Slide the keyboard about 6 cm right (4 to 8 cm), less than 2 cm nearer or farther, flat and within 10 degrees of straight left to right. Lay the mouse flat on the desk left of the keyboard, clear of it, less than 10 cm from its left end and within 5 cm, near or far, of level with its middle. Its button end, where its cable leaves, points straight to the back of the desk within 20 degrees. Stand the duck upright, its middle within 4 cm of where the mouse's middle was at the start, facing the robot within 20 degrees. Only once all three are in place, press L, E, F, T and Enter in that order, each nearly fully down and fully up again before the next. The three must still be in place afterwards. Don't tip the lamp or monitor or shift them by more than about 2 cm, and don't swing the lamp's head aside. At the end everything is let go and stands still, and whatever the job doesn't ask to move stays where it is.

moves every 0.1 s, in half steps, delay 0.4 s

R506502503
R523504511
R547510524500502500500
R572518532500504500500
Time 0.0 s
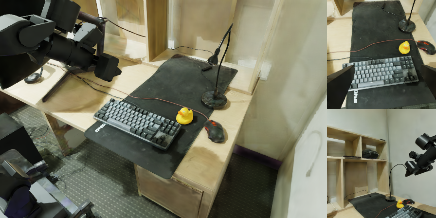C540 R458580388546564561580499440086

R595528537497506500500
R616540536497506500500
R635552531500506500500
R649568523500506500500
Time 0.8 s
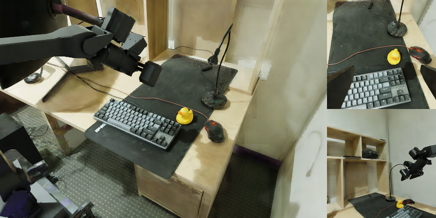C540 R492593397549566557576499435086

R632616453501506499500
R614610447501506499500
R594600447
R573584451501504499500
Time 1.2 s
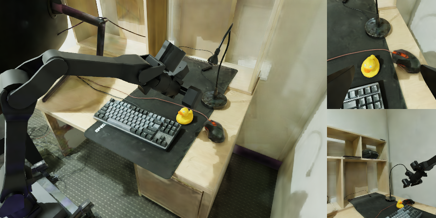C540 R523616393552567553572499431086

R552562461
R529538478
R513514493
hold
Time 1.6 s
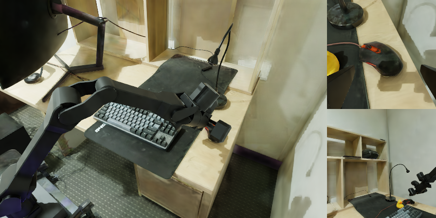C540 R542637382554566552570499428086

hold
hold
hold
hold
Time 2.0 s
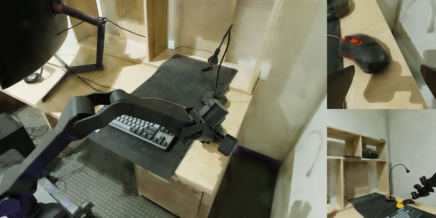C540 R545642379555566551569499428086

R510500507500502500460
R520500514500502500460
R516502513500500500460
R517502511501500499460
R521504515501500499472
R519502513500500500486
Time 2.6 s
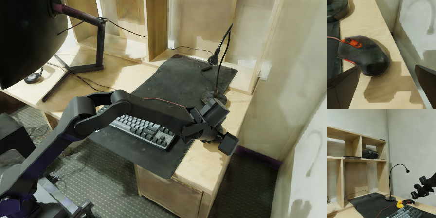C540 R548642381555566551569499428050

R517502511
R520502514
R517502514
R517504514501500499500
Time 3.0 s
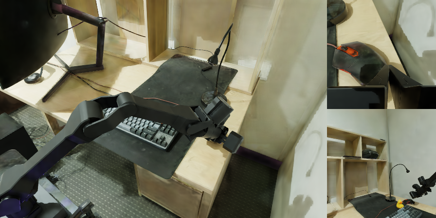C540 R551643383555565552569499428000

R520508514
R517506511
R513512510501502499500
R513520510503502497500
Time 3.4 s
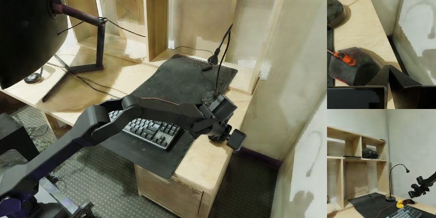C540 R555643386555565552569498428000

R507522507
R507522504501500499500
R507522504503498497500
R504520504
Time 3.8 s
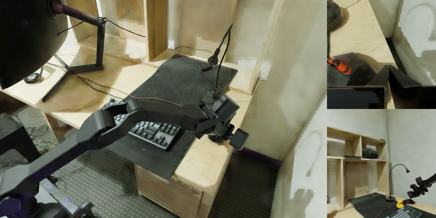C540 R558646388557564552569498427000

R503524506501500499500
R506526506
R506522503501500499500
R491514497497500506500
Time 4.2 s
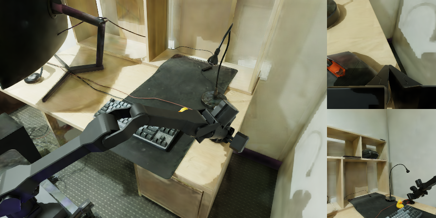C540 R559650389557562554569498428000

R477514495490500513500
R469514492486500517500
R466512495485498516500
R473510499489498511500
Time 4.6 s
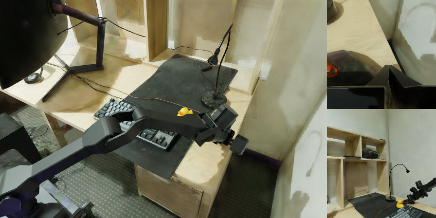C540 R560653389558561553569498427000

R472510500492498511500
R469508500492498511500
R473508499493498510500
R475504500492498509500
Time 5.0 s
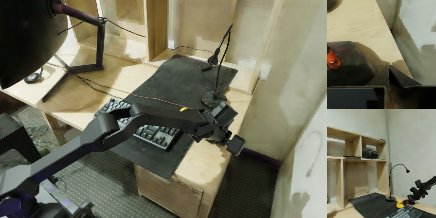C540 R555653387552571547569498428000

R472506500492498509500
R476504499493498507500
R476504502496498504500
R472504503
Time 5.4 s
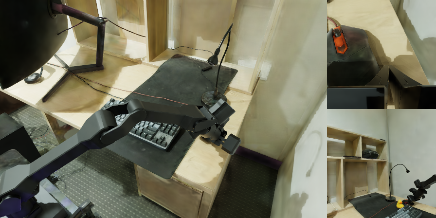C540 R550654387547577544570499428000

R473504505499498504500
R487496507
R500484508
R502486510
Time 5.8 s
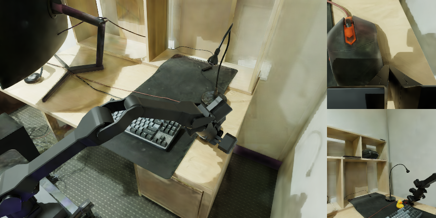C540 R546654385545579541570497428000

R499484507501498501540
R499478504500500500540
R497480506500498500540
R490482513501494501540
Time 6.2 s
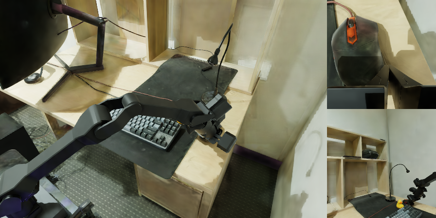C540 R545651386543580541570498429000

R486484517503492503540
R485490519501494504533
R479504524503490503514
R480510520503486500500
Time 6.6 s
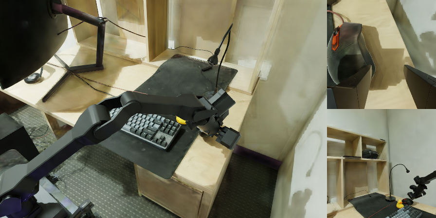C540 R548645384546579540569496428053

R486510511501486499500
R486510511501488501500
R490504510503490500500
R492498509503492497500
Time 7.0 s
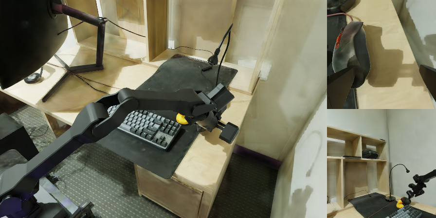C540 R545642388544578545574498432083

R493500507503492497500
R494500506501492499500
R493500510501492499500
R494498509503492497500
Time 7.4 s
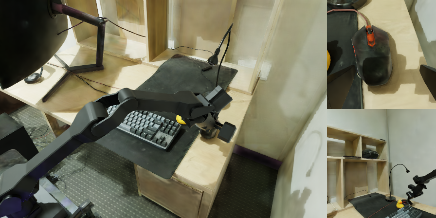C540 R543644390540577550579499438085

R493500507503492497500
R494500506501494499500
R496500504501494499500
R493498507501492499500
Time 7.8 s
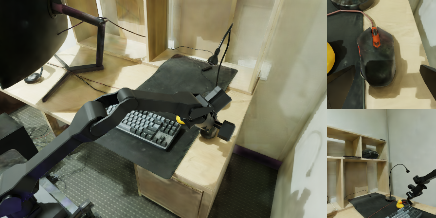C540 R541644392538575554582499443085

R493500507501492499500
R494500509501492499500
R494500506501494499500
R497500503
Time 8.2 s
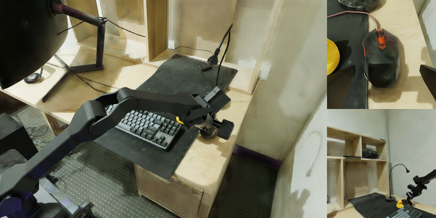C540 R540644393536574556585499447085

hold
hold
hold
R506506508503500500500
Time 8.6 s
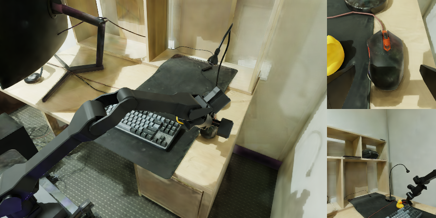C540 R540644394535573558587498450085

R514510517506502497500
R510510515
R510510515504502499500
R513512515504502499500
R510510513
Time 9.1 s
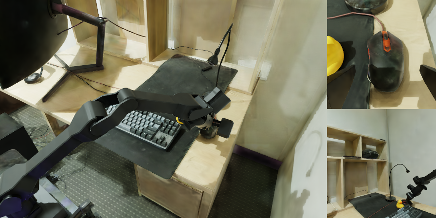C540 R541644395536572559587498450085

R509514514504502499500
R511516517504504499500
R509512511
R506514508
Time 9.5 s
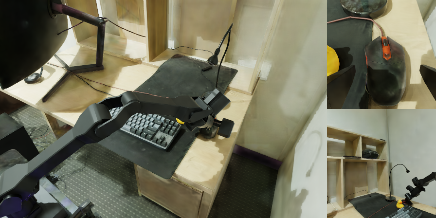C540 R543647398537570561586499449085

R507520510501500499500
R507524510
R506528506
R501514504501500499495
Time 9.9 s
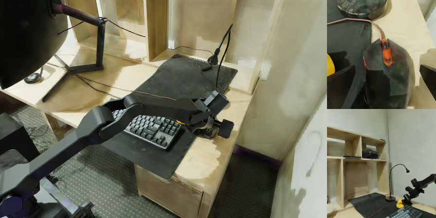C540 R544649401539569561585499448085

R501504501500500500495
R501500499500500500490
R500498500500500500490
R500504497500502500490
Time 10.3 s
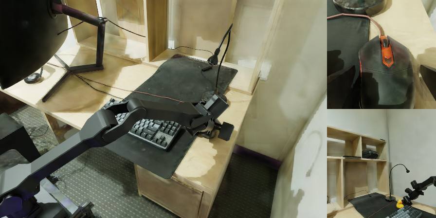C540 R545654402539568562585498448084

R501500499500502500490
R504500496500502500495
R504498496499500499490
R504496496500502497490
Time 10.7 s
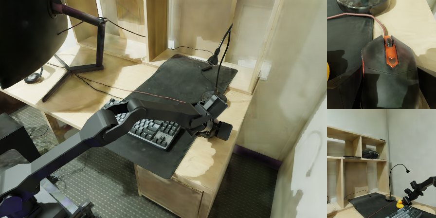C540 R544654403538568562586499449066

R503498497500500500495
R500486494500502500490
R497474494500502500495
R499480493500502500495
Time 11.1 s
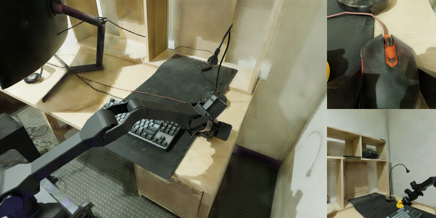C540 R544655403537568563586500449060

R493484496500500500495
R486480503500500500505
R489482503
R487480502501502501500
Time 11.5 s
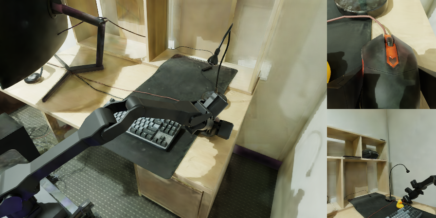C540 R545651400540568561585498447059

R486480497501504501500
R489484500
R486482500500504500500
R483482497501508501500
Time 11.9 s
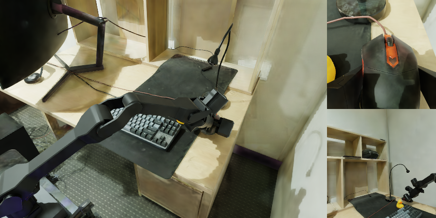C540 R543647400540568561584498446059

R486484500501506501500
R487484499501506501500
R482482496500508500500
R484486496500506500500
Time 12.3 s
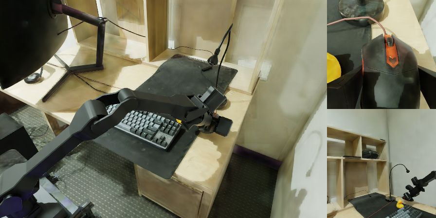C540 R542643399543568559582498442059

R484484499501506501500
R482482499501508501500
R486486500501506501500
R486484497500506500500
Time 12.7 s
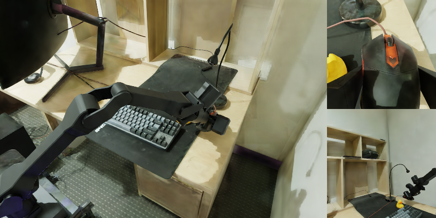C540 R540640398547568557578498438059

R482482496501508501500
R484486499501508501500
R487484499501508501500
R482482496501508501500
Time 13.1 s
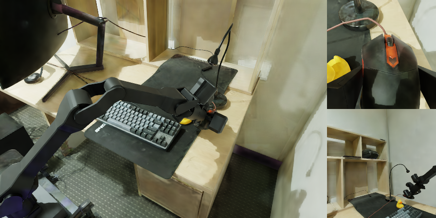C540 R537636397549568555576499435059

R486486497
R486486497500506500500
R482482496500508500500
R487484496501508501500
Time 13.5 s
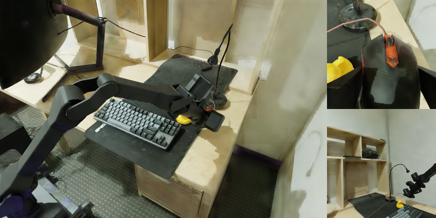C540 R535633395552568552571499430059

R493494501
R496500504
R496502504
R499498504
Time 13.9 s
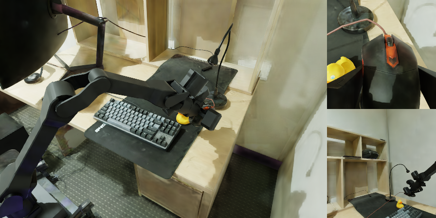C540 R533629394555568549567499426059

R499498504
R497500503
R499502501
hold
hold
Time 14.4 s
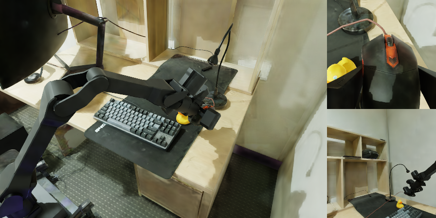C540 R533629394555568549567499426059

hold
hold
R492502509
R471504530499496501500
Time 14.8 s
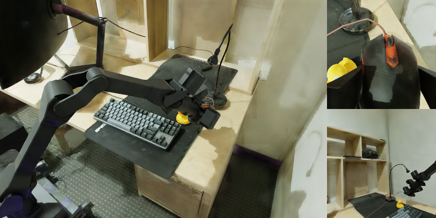C540 R532629394555568549567499426059

R438510560497494503500
R405512586499492504500
R375516602499490504500
R348518606499488504500
R326520604499488504500
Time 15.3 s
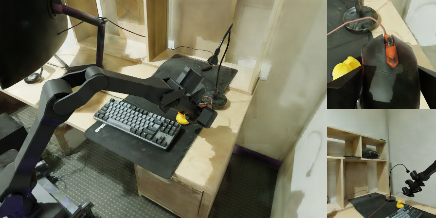C540 R527630400553569549569499427059

R306520592499488504500
R294520576499486501500
R290522554500486500500
R291520533500486500500
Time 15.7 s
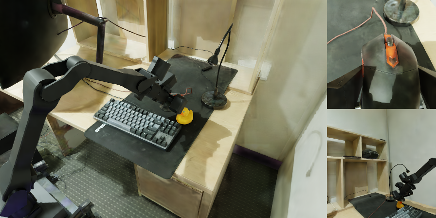C540 R498633420547571553574500433059

R302518513503486500500
R320516495503486500500
R343514480504488499500
R367512473503490497500
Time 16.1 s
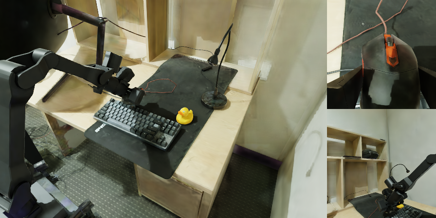C540 R455637433542571557581500441059

R395508473504492499500
R425504477503494500500
R457504483
R484502493
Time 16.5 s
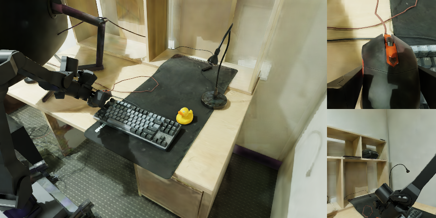C540 R423639430537569562586500448059

hold
hold
hold
hold
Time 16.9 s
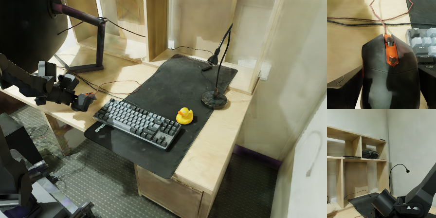C540 R413640426536568564587501451059

R500512500
R503522500
R504522499
R504522499
R504526499
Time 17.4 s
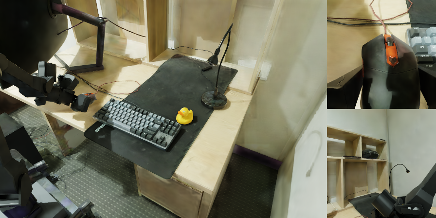C540 R413640427536568564587501450059

R503522497
R503522497
R504526499
R504524499
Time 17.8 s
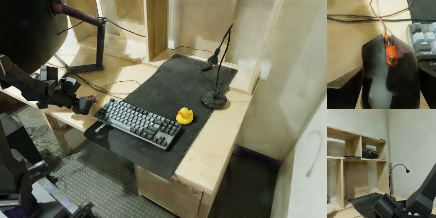C540 R414645426536568564587501450059

R504522499
R506526497
R503520497
R511510491500502500500
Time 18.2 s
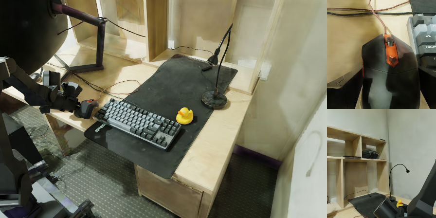C540 R414649426536568564587501450059

R520504488
R525504483
R532504481
R532504481
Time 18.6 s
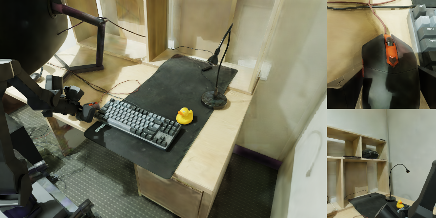C540 R415652426536568564587502450059

R531506480
R534508477
R532508478497502497500
R532506478
